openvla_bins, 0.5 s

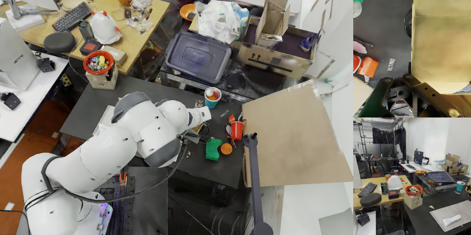R 124 -2 1244, 28 -2 96, -85 -47 24, 68. Camera 1213, 0 -46 -89

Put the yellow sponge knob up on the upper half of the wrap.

128 128 127 128 128 128 84
